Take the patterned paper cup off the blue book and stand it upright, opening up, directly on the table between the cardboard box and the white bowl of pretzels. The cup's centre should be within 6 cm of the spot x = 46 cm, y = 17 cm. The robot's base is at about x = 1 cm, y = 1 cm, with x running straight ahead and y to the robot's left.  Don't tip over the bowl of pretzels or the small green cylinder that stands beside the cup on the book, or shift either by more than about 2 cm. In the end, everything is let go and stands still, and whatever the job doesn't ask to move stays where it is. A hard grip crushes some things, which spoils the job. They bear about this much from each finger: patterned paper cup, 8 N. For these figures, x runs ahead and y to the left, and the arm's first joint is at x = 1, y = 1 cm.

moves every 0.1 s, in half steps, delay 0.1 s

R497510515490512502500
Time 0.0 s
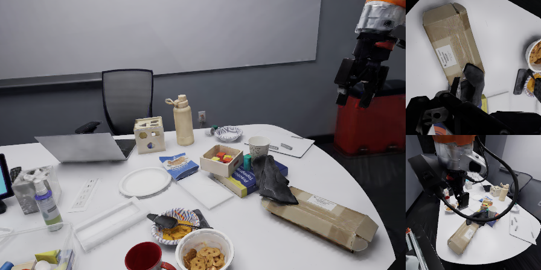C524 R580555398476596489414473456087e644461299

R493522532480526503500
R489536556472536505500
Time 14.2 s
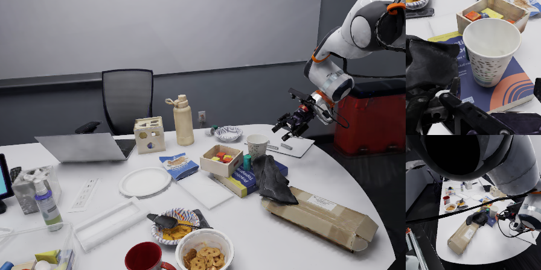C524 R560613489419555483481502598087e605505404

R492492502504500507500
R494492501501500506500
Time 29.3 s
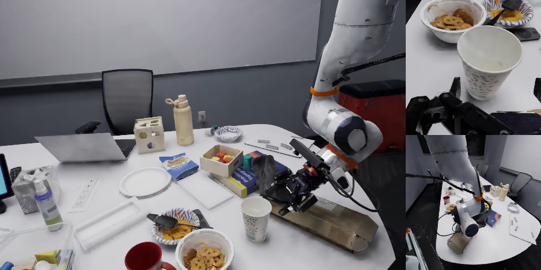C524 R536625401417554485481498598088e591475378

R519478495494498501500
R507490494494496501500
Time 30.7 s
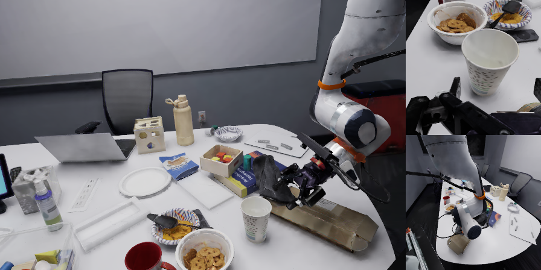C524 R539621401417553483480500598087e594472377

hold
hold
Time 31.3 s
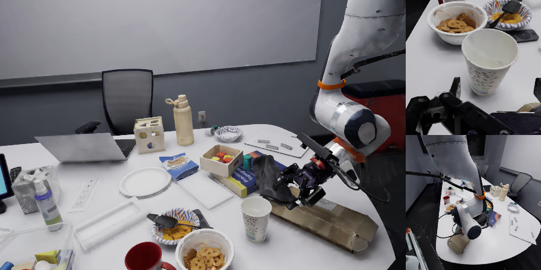C524 R539621401417553483480500598087e594472377

hold
hold
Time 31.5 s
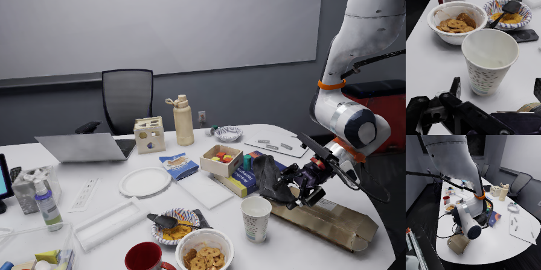C524 R539621401417553483480500598087e594472377

hold
hold
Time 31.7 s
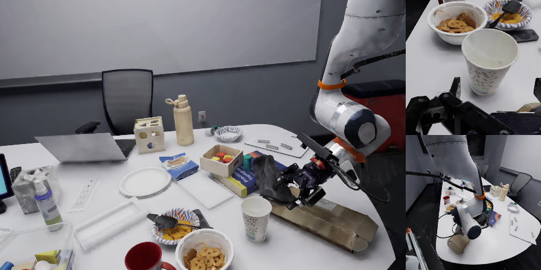C524 R539621401417553483480500598087e594472377

done
